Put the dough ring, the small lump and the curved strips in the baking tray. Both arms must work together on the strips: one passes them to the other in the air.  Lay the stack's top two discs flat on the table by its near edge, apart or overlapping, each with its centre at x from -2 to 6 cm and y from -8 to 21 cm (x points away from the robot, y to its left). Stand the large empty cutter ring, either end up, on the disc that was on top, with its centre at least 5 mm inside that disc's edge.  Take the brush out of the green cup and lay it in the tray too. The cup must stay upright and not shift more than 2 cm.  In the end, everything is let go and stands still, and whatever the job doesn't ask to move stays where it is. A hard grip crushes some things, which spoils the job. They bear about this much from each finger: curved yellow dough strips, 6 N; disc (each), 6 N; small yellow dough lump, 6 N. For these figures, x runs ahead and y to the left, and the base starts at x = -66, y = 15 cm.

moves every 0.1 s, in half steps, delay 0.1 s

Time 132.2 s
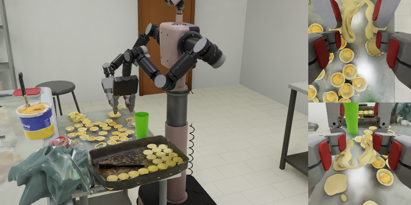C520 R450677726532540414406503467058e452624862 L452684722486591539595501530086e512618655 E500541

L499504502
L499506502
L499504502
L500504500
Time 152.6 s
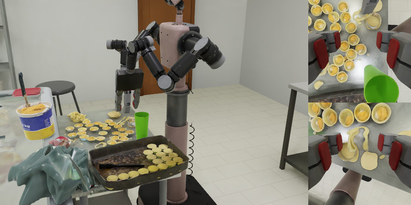C520 R450688730495596473444519580085e451607813 L460666692487591539595501531085e514614637 E500541

hold
hold
hold
hold
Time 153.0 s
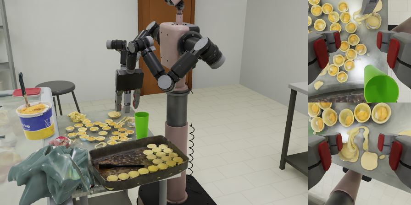C520 R450688730495596473444519580085e451607813 L460666692487591539595501531086e514614637 E500541

hold
hold
hold
hold
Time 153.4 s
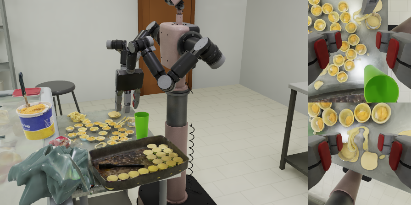C520 R450688730495596473444519580085e451607813 L460666692487591539595501531085e514614637 E500541

hold
hold
hold
hold
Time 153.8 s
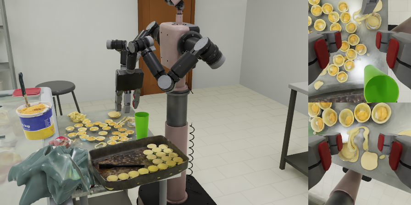C520 R450688730495596473444519580085e451607813 L460666692487591539595501531085e514614637 E500541

hold
hold
hold
hold
